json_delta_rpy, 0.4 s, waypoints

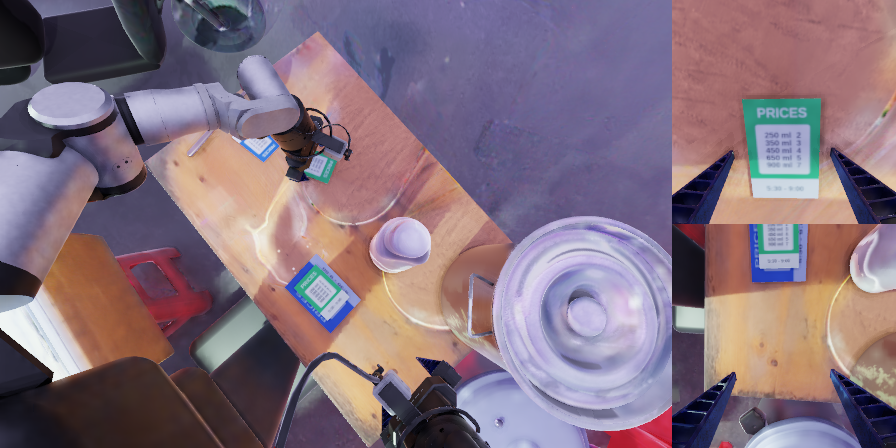R 257 -175 181, -3 26 -96, 100 10 0, 96. L 440 307 19, 13 -23 -96, -88 -47 -1, 97. Camera 306 74 761, 9 9 -99, 75 -66 1

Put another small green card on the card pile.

{"right": {"position": {"x": 0.1, "y": 0.0, "z": 0.1}, "rotation": {"roll": -0.3, "pitch": -0.1, "yaw": -0.1}}, "left": {"position": {"x": -1.3, "y": 2.0, "z": -7.4}, "rotation": {"roll": 0.7, "pitch": 0.1, "yaw": 0.5}, "grip": 0.95}}
